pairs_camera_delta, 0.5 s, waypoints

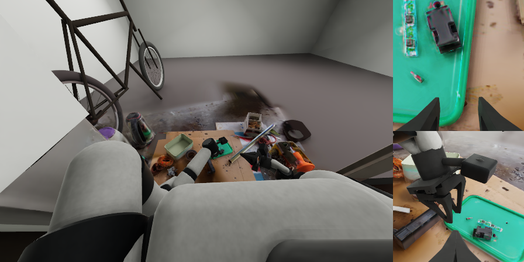R 252 131 606, -80 -23 55, 56 -60 57, 0. L 126 157 746, 37 53 76, 43 63 -65, 31. Base. Camera 696, -3 -70 -71

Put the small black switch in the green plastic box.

R: position x=+0 y=+0 z=+0 rotation rx=+0.0 ry=+0.0 rz=+0.0 | L: position x=+25 y=-35 z=-9 rotation rx=-0.4 ry=-8.8 rz=-7.6 grip=+13
